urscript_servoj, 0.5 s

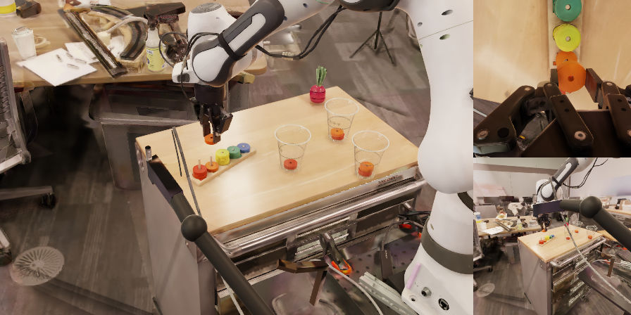R joints 7 36 15 -102 -14 136 -78, 609 233 111, 1 0 -100, -94 -33 0, 36. Camera -492 669 913, 73 -34 -59, -42 -91 0
servoj([0.1238, 0.6356, 0.2636, -1.7819, -0.2448, 2.3788, -1.3594])
rq_move(149)

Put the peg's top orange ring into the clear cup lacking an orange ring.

servoj([-0.1112, 0.3361, 0.2964, -2.1370, -0.1389, 2.4693, -1.6176])
rq_move(179)
